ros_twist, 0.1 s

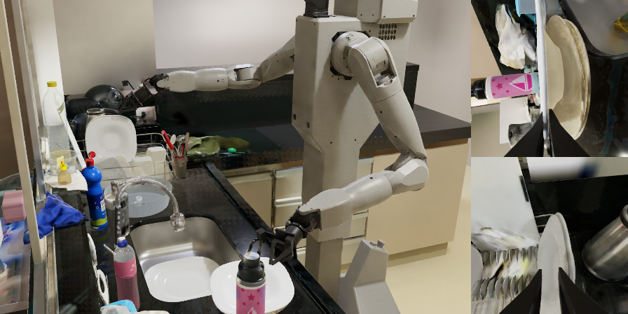R 765 -566 447, 84 -1 -54, -4 -100 -5, 18. L 452 505 223, 76 59 -26, -20 -17 -96, 5. Base. Camera 951 1693 1025, -29 -89 -34, -95 31 0

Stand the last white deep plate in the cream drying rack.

right_twist: {linear: {x: -0.139, y: 0.046, z: 0.121}, angular: {x: 0.21, y: -0.09, z: 0.11}}
right_gripper: {position: 0.020}
left_twist: {linear: {x: -0.043, y: -0.043, z: 0.147}, angular: {x: -0.04, y: 0.00, z: -0.08}}
left_gripper: {position: 0.000}
cmd_vel: {linear: {x: 0.000, y: 0.000}, angular: {z: 0.00}}
